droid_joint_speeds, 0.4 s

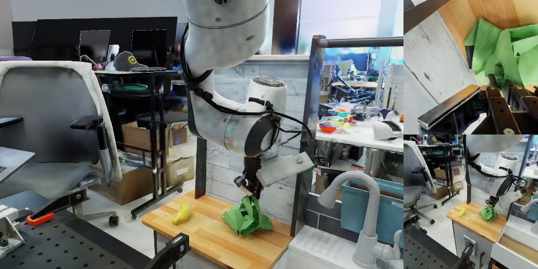R joints -27 72 26 -82 -23 163 -65, 747 -31 96, 30 21 -93, -88 44 -19, 9. Camera 91 -365 460, 76 60 -26, 62 -78 0

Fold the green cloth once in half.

[0.05, 0.01, -0.06, 0.02, 0.01, 0.07, 0.07, 1.00]
